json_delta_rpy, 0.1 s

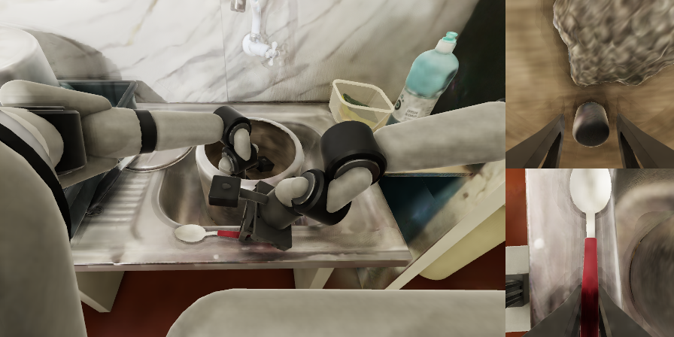R 288 74 15, 4 53 -85, 100 -7 1, 13. L 444 106 -105, 0 0 -100, -79 -61 0, 45. Base. Camera 63 61 419, 69 0 -72, 0 -100 0

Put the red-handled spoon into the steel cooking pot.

{"right": {"grip": 0.08}, "left": {"position": {"x": 0.5, "y": -1.0, "z": 11.4}, "rotation": {"roll": 0.3, "pitch": 0.3, "yaw": -0.1}, "grip": 0.51}}
